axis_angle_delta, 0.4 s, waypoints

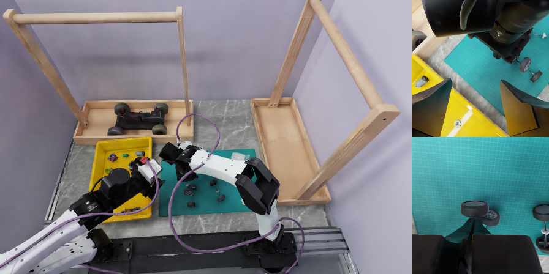R 256 2 72, 37 4 -93, 9 -100 -1, 1. L 214 102 207, 68 -63 -38, -72 -66 -21, 66. Camera -156 -49 972, 57 -3 -82, -5 -100 1

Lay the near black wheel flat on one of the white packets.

right position: 1.4 -2.9 2.4; rotation: 0.29 0.49 -0.82 12.1; gripper: 0.0
left position: 0.3 -6.0 -0.4; rotation: -0.48 -0.23 0.85 3.2; gripper: 6.6
